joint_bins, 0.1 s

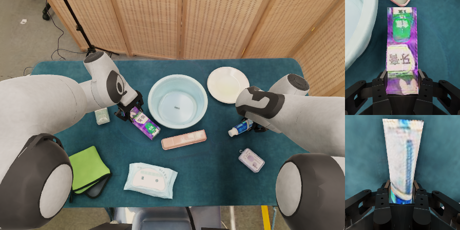R joints -4 29 -7 -124 17 146 -11, 528 -344 26, -7 12 -99, -86 -51 0, 35. L joints -6 31 1 -115 -24 132 97, 542 153 42, -21 -26 -94, -78 62 0, 46. Camera 226 -29 856, 37 2 -93, 5 -100 0

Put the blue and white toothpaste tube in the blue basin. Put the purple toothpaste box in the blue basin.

129 120 127 127 125 121 131 0 128 120 129 126 130 123 126 19
